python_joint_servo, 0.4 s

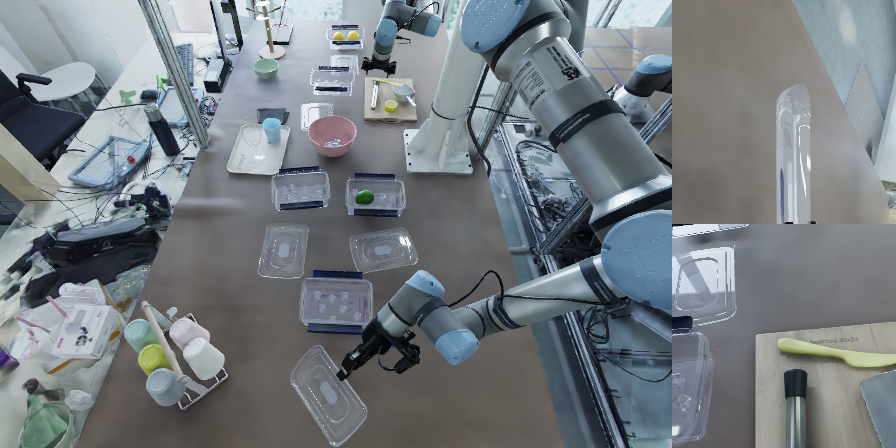R joints 16 -75 130 -132 92 172, 247 -353 140, 2 -51 -86, -99 10 -8, 88. L joints -39 -55 -89 -155 -67 -191, 360 924 113, 58 49 -65, 50 41 76, 11. Camera 368 1123 1015, 3 -59 -81, -100 -4 0
right.servo_j([0.277, -1.303, 2.271, -2.303, 1.611, 3.005])
right.gripper.move(0.088)
left.servo_j([-0.677, -0.962, -1.555, -2.710, -1.170, -3.334])
left.gripper.move(0.011)

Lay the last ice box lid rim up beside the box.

left.servo_j([-0.489, -0.946, -1.547, -2.653, -1.083, -3.519])
left.gripper.move(0.000)
